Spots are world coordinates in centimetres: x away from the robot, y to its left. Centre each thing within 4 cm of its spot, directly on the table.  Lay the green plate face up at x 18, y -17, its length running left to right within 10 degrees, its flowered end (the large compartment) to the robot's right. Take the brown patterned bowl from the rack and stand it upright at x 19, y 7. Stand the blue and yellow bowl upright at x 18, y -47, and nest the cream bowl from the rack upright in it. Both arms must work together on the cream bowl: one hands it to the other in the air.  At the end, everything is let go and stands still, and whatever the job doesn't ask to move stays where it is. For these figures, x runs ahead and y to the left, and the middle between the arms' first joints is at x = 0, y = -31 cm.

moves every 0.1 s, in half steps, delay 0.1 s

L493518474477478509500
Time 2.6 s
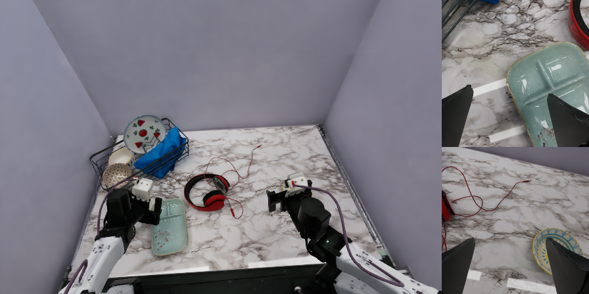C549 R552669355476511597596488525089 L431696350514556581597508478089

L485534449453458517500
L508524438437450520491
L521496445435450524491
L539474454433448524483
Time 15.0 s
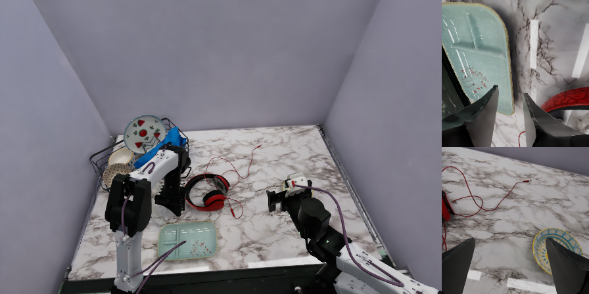C549 R552669355476512596596488526089 L455695344480592465502536593029

R534552498437484516491 L346388597574546544500
R552544505428490526491 L345386615571546552500
R564544508420498531483 L350406634553550561500
R572550508414502535489 L355418648538552568500
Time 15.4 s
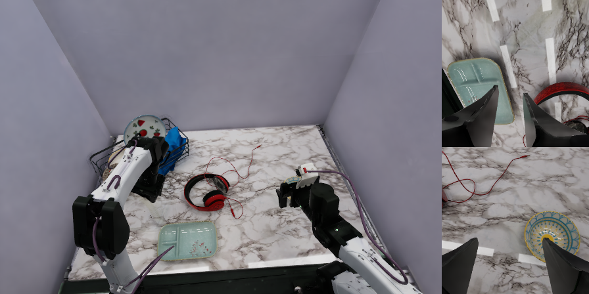C549 R565673359478536591597504523078 L435677353462593499518508598029

R572560502408502535482 L361436660520554569500
R570558496410500533489 L366454669506554570500
R568550500416500533482 L369482683496552564500
R570540508422500532489 L373494685493552558500
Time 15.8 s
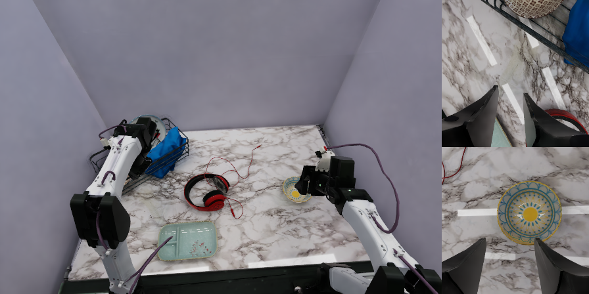C549 R582681365479569569597526504057 L417670372442581515541513590029

R565542518434500528488 L376502677497544548500
R561544520442498525494 L376506667502536542500
R543542510457498520500 L394516630506524530500
R528536508467498516500 L412524601509516521500
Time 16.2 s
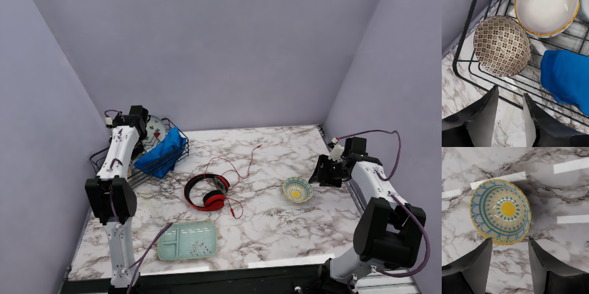C549 R596689372473585546593536488045 L400675393436573521557527578029

R506520496479496511500 L442518569509508515500
R495506490490494507500 L465502558515504513500
R489496489496492506500 L481492555522502509500
R490494491498492506500 L485490549522500509500
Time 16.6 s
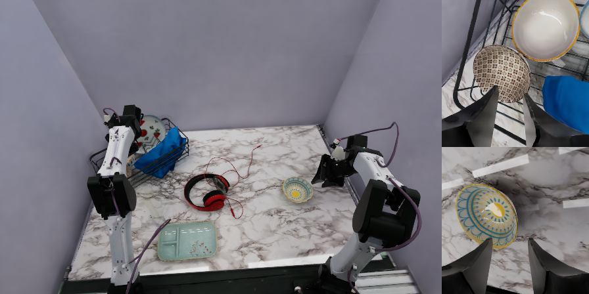C549 R597692373471587541592537486045 L396677395435573521559531574029

R490492491498494506500 L485492547522498509500
R490492493500494506500 L487492545522498507500
R492494494500494504500 L488492543522498507500
R494498496 L488494537518498507500
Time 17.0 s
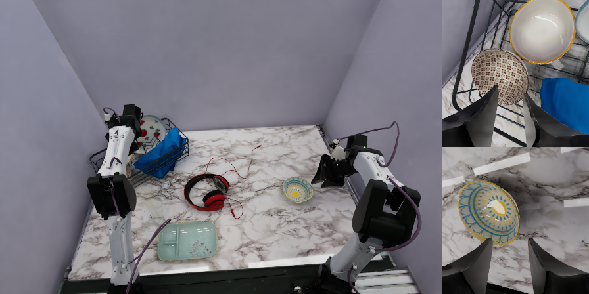C549 R596691372469586540591539488045 L396676398434571524559529575029

L490496529514498507500
L493498522510498505500
L495500514506498502500
L498498506
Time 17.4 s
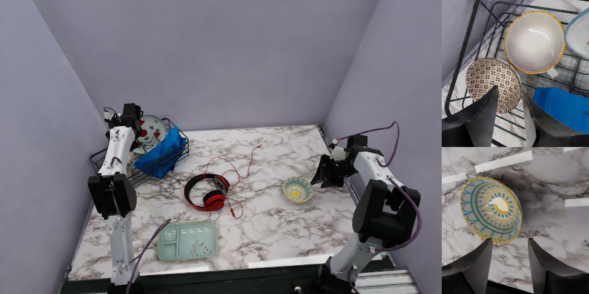C549 R596691371468586539591539489045 L395677401433569527558527577029

L498494502
L500492500
L500494500
hold
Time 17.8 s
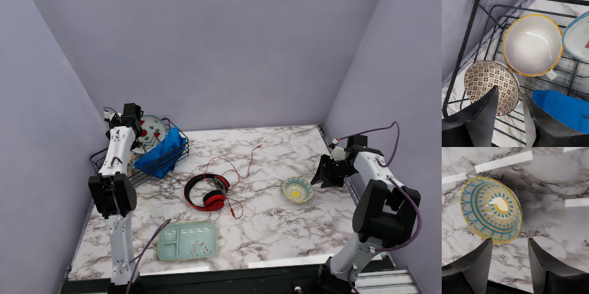C549 R596691371468586539591539489045 L395676402432568528558526577029

hold
hold
hold
hold
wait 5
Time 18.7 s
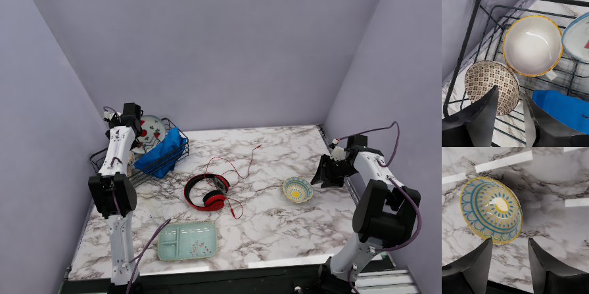C549 R596691371468586539591539489045 L395676401432568527558526577029

hold
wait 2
R504522506502502498500 L511538487497490488500
R509544511504502498500 L520576471493478478500
R508562506 L518594473494472472500
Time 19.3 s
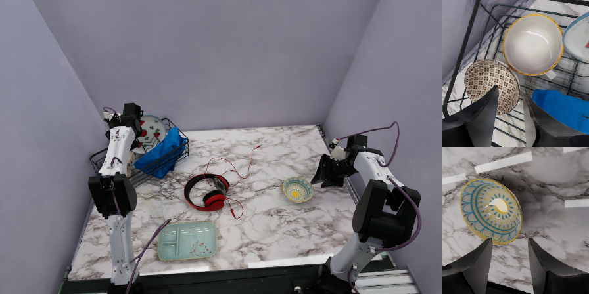C549 R596691373469585542592539490045 L395677401433569526555524580029

R502578498 L515606475494470470500
R490576493494502502500 L505600488497474474500
R482564495 L500588498501480478500
R474554497496502502500 L496566500503488486500
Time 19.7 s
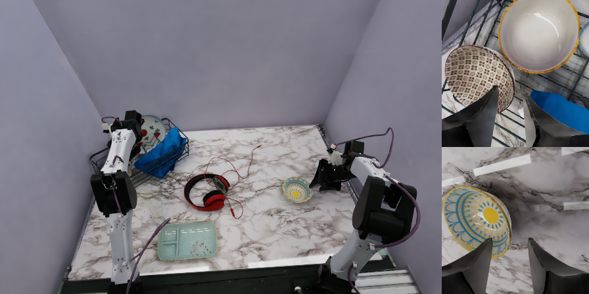C549 R597702373469585542591539488045 L394691398438577515545520587029

R470550494494502502500 L494552502507496490500
R467550490492500502500 L496550494500500494500
R467550482488500501500 L497544484496504494500
R477540481490502499500 L500510494502504496500
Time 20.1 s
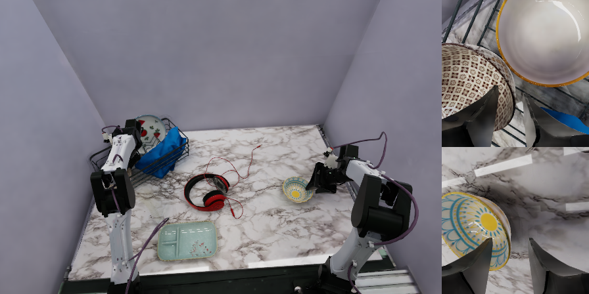C549 R594706373468585541591540488045 L393702396439579510544523587029

R485530483490502499500 L502492500506504496500
R496512492496500498500 L505476510510506497500
R506500500500498498500 L505472518512506499500
R504500500500498498460 L507472516510506499472
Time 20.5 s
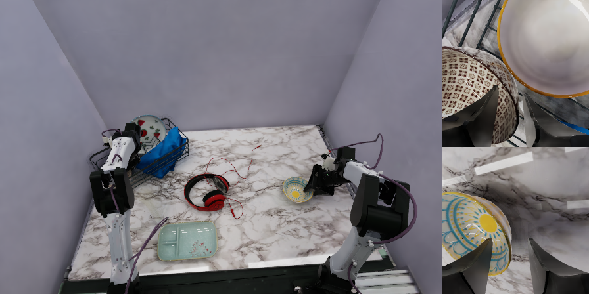C549 R593707372468586540591540487045 L392703395439579509543523587029

R504500500498498498460 L507472514510506499472
R500502498498498498470 L507472512510506499483
R498504496 L506476504506504498493
R498504496 L506478504506504498493
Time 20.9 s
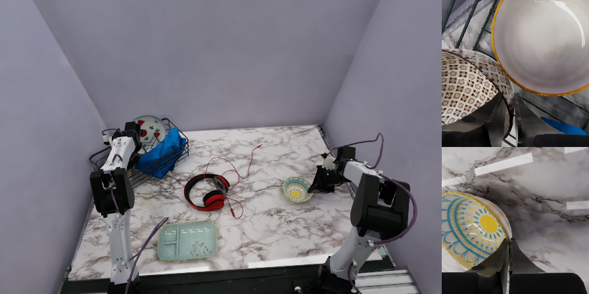C549 R593707373468586541591540488003 L392703397439578511544522587009

R498504496 L506478502506502498493
R495488484492498502498 L508458494502502502493
R492474471488496503498 L511438485496504508493
R486454473490492501498 L513412491497504514494
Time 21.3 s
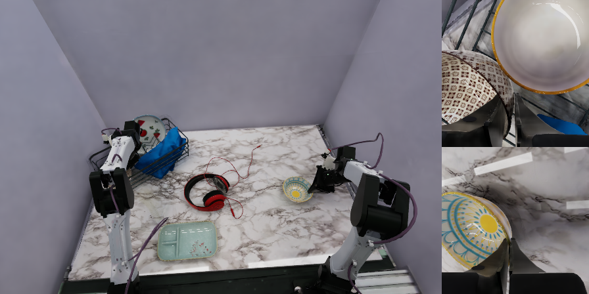C549 R593706372468587538591539487003 L392701397440579512545521587008

R481438479498490502498 L512382501503504516494
R464432472504484500498 L507366516515504519494
R446428459508480500498 L499374516517502521494
R420434435510472501498 L493386480513500519494
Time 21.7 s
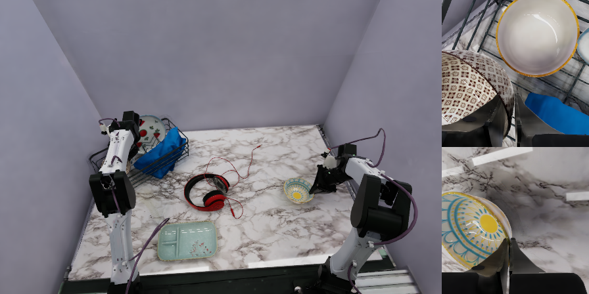C549 R592701369467588535592539490003 L395685401438576520546514587008

R401450414508470500498 L491378451511498517494
R390478394504468502498 L499378412507498512494
R388496387500470504498 L504366390511498511494
R394508392502470504498 L516404367506498504494
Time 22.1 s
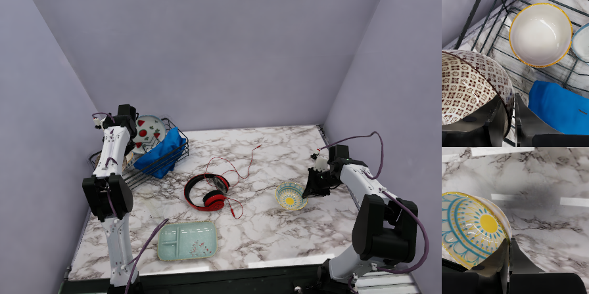C549 R577696356462587532592538507003 L396671391437574522546513588008

R400514398504472502498 L526446361500498500494
R413518409504478502498 L536510364490498493494
R422522421504482504498 L547556374485500487494
R441522439502488504498 L555594387481500483494
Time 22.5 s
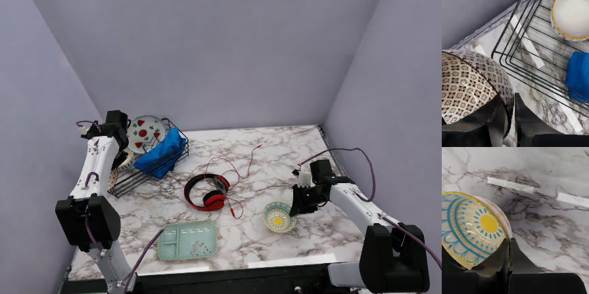C549 R562700339457587524590537524003 L401668363440578517546516588008

R453522449500492504498 L556606395479500479494
R470512470 L554612403481500479494
R483504487 L551614407481500479494
R490498497504504504498 L545612406479500483494
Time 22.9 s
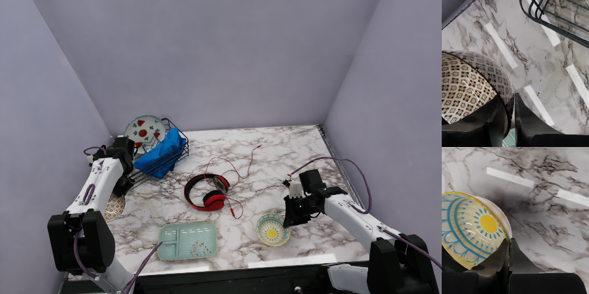C549 R558702334457588521589537527003 L409686344449586505548523585008

R492498500504504504498 L543606408477500485494
R492498496504504504498 L533584420481500489494
R492498496504504504498 L524564429482500491494
R492498496 L514534459490500495494
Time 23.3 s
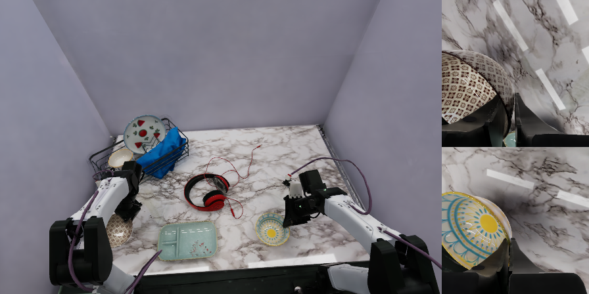C549 R558702334456587523589538526003 L414699332454589497549528582008

R492498498 L507514478494500500494
R494500500 L504506492
L502506492494500502494
L503504488492500502494
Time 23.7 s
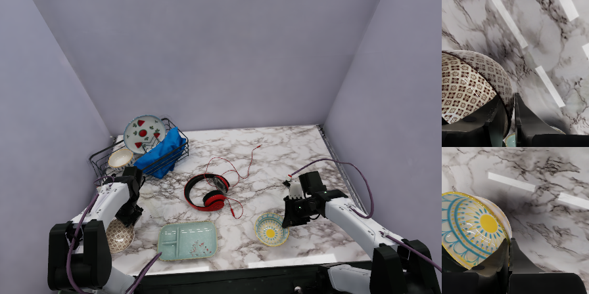C549 R557702334456586524589538526003 L414700331455589498549526583008

L503504486492500502494
L501504486492502502494
L501504486490502501494
L499504486492500502494
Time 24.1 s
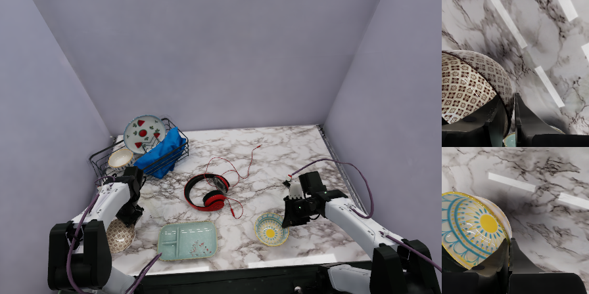C549 R557702334456586524589538526003 L415700331455589497549527583008

L499504488492500502494
L496504492494500502494
L496504494
L496502498
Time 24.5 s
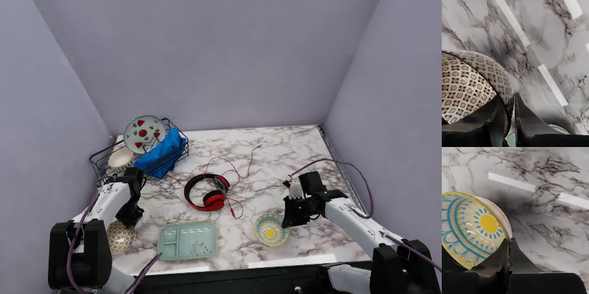C549 R557702334456586524589538526003 L415700330455589495549529582008

hold
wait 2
R498516504500500504498 L492520498492500504494
R498532508500500506498 L488540493484500503494
R498542502496500506498 L488550495482500503494
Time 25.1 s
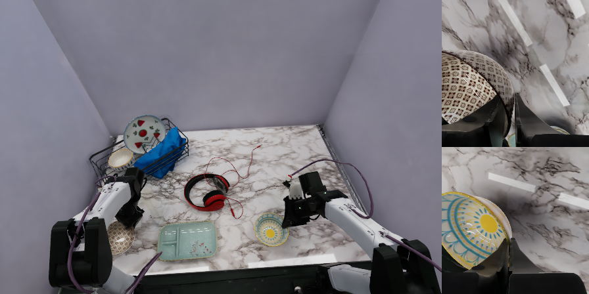C549 R557703334455586525589538526003 L415703329454589491549533581008

R500544496492500504498 L492550504486500503494
R500528498494500504498 L494538504494500504494
R500514502 L494530502498500502494
R506508504500502498498 L496518500
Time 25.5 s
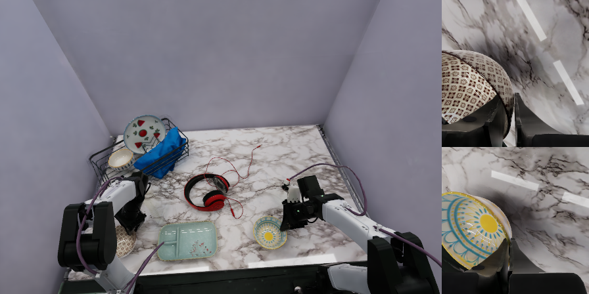C549 R556707333453585523587541526003 L414710327454587483549541577008

R508504506502502498498 L496508502
R510506493494502498532 L501500510
R513510479486500497532 L503496512508500498494
R519482483488500497526 L502496502502500498524
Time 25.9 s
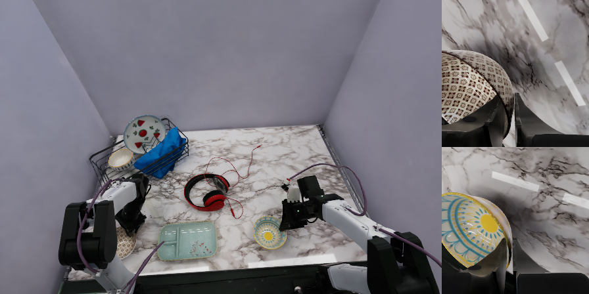C549 R556707333453585523587542526033 L414710327453587483549541577008

R525454489492498498500 L500494492496500498524
R528426502 L502472504498500498521
R527404512502498498500 L505450518502502498500
R521402517508498498500 L504432538508508498500
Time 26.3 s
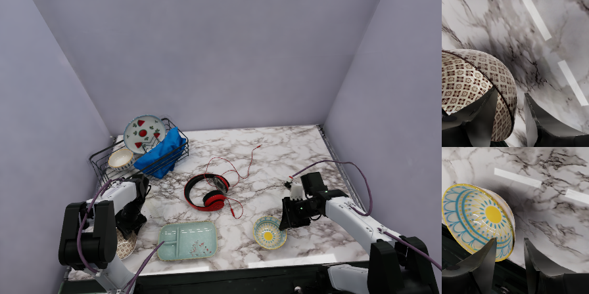C549 R558696335452585523587542526034 L414708326453586480548544576031

R517406519510498499500 L503420554516516501500
R513440511 L499422548512532501500
R514468503 L498422540508546500500
R513504489492500494500 L491416558510560497500
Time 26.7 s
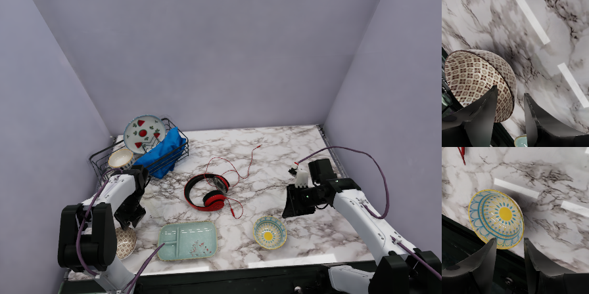C549 R558687338451582528586542529034 L413699332450586488556542572031

R513524483486502491500 L487408579512572493500
R513522487488502491500 L479398615521584487500
R515522489490504491500 L476394637527592482500
R515520491490504491500 L473404651529598480500
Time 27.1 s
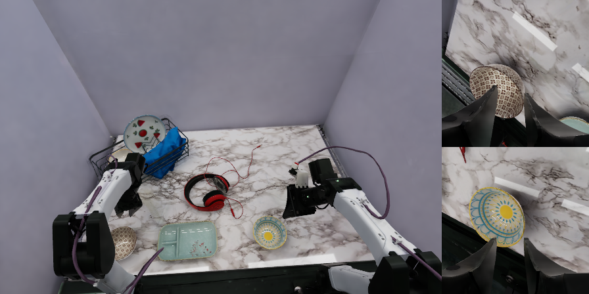C549 R558687337451583526586542528034 L409685344453588510581537546031

R515518491490504491500 L473412659533602480500
R514516493492504492500 L477424661535606480500
R514516493492504492500 L481436663537610482500
R512516493492504494500 L483446659539610482505
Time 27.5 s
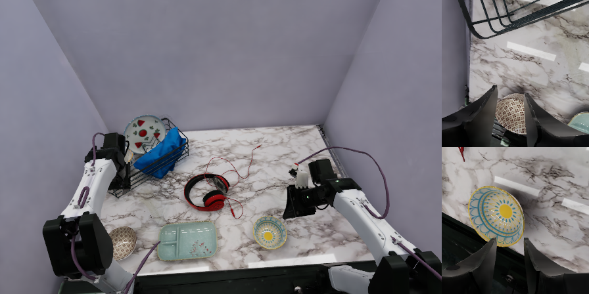C549 R559688336452584526587541528034 L402676362471589535596526511031

R510512495492504494500 L487450656545610485505
R508508496494502496500 L492456648547610483505
R506504498 L496462642549610483500
L505476624545610479500
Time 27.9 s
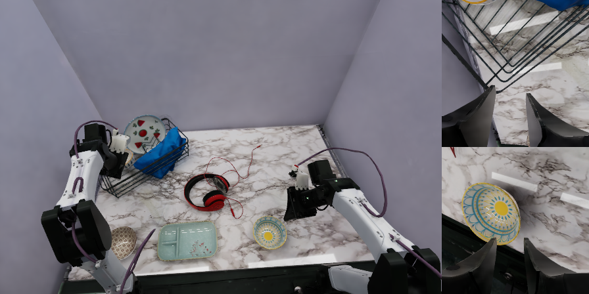C549 R560690335454586523588540526034 L397676377498587550594518471036

L512488611543608476500
R500498502 L515496595538602474500
R500498502 L513502583532596472500
R498498504 L505492584533584478500
